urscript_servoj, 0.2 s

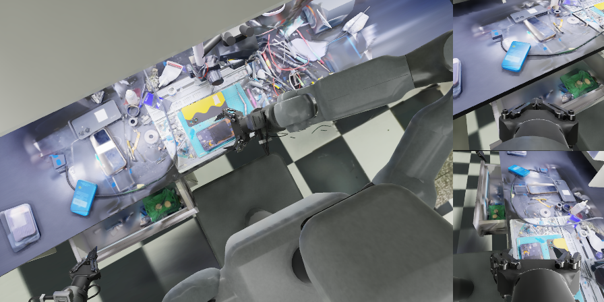R joints 66 49 -111 130 87 -19 0, 361 20 160, 22 56 -80, 98 -14 17, 89. L joints 59 30 49 -101 -80 -32 21, 219 554 47, 56 -25 -79, -42 -91 -2, 0. Camera 186 84 1144, 12 -6 -99, -44 -90 0
servoj([1.1516, 0.8475, -1.9296, 2.2675, 1.5184, -0.3366, -0.0010]) # right
rq_move(2) # right
servoj([1.0368, 0.5257, 0.8559, -1.7671, -1.3918, -0.5610, 0.3654]) # left
rq_move(255) # left

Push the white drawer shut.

rq_move(0) # right
servoj([0.9864, 0.5177, 0.9978, -1.8176, -1.3625, -0.6324, 0.2876]) # left
